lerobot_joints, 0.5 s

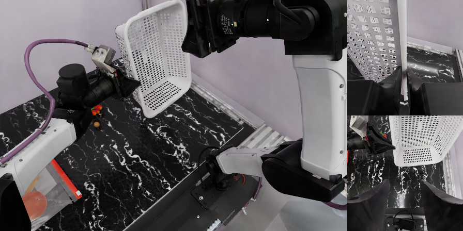R joints -10 56 114 -83 -10 -4, 159 -305 444, 91 0 -41, 1 -100 0, 48. L joints -50 129 107 18 32 -9, 345 -250 237, 14 -99 -6, -97 -15 20, 8. Camera -126 2 698, 48 -42 -77, -66 -75 0
{"right_j1.pos": -10.3, "right_j2.pos": 56.3, "right_j3.pos": 114.3, "right_j4.pos": -82.7, "right_j5.pos": -9.6, "right_j6.pos": -4.1, "right_grip.pos": 54, "left_j1.pos": -50.3, "left_j2.pos": 129.2, "left_j3.pos": 107.0, "left_j4.pos": 17.8, "left_j5.pos": 31.7, "left_j6.pos": -9.5, "left_grip.pos": 9}

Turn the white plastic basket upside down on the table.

{"right_j1.pos": -10.3, "right_j2.pos": 56.3, "right_j3.pos": 114.3, "right_j4.pos": -82.7, "right_j5.pos": -9.6, "right_j6.pos": -4.1, "right_grip.pos": 55, "left_j1.pos": -51.3, "left_j2.pos": 125.8, "left_j3.pos": 104.5, "left_j4.pos": 20.4, "left_j5.pos": 31.9, "left_j6.pos": 19.5, "left_grip.pos": 0}
